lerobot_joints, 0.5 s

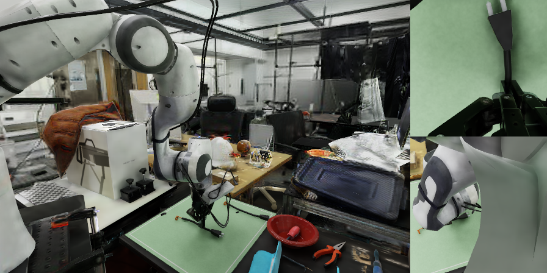R joints -11 60 14 -108 -45 162 -63, 549 87 27, 0 0 -100, -98 -20 0, 7. Camera 146 -540 552, 55 80 -23, 82 -57 -2
{"j1.pos": -10.6, "j2.pos": 60.0, "j3.pos": 14.1, "j4.pos": -107.7, "j5.pos": -44.7, "j6.pos": 162.3, "j7.pos": -62.7, "grip.pos": 8}

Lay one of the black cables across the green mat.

{"j1.pos": -10.9, "j2.pos": 60.8, "j3.pos": 14.3, "j4.pos": -106.9, "j5.pos": -45.3, "j6.pos": 162.0, "j7.pos": -62.8, "grip.pos": 0}
